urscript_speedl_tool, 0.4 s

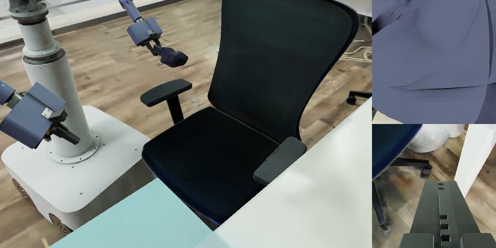R -278 496 533, 70 71 -5, -6 -1 -100, 0. L -130 612 1265, 53 71 -46, -66 0 -75, 43. Camera 1353, 0 64 77, 100 0 0

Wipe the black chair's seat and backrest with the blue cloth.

speedl(in_tool([0.007, -0.051, 0.027, 0.07, 0.01, -0.06]), a=5) # right
rq_move(255) # right
speedl(in_tool([0.000, 0.000, 0.000, 0.00, 0.00, 0.00]), a=5) # left
rq_move(162) # left
